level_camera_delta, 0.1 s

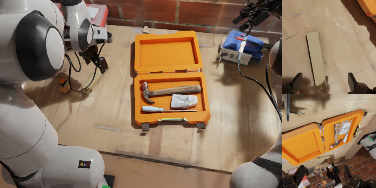R 336 668 717, -77 58 -27, 1 -41 -91, 79. L -267 805 647, -1 100 0, 79 1 -61, 89. Camera 915, -7 85 53, 100 8 0

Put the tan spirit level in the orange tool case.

R500500500500500500501 L485501511499492499500
